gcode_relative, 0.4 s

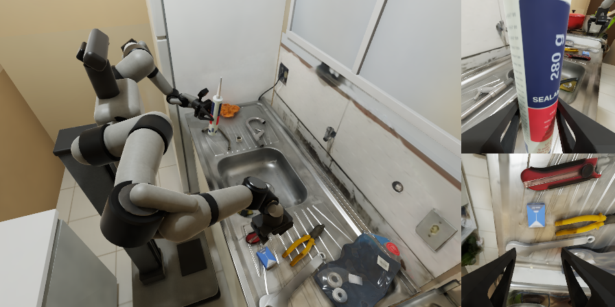R 354 -366 149, 3 -12 -99, 98 18 1, 61. L 351 285 159, 54 -82 -19, -83 -56 4, 44. Camera 127 -670 854, 22 68 -70, 95 -30 0

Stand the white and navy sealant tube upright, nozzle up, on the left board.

T1 G91 G1 X0.0 Y0.0 Z0.0 A0.0 B0.0 C0.0 S61.9
T2 G91 G1 X-0.4 Y-18.8 Z0.0 A-6.0 B-6.4 C-3.0 S29.8
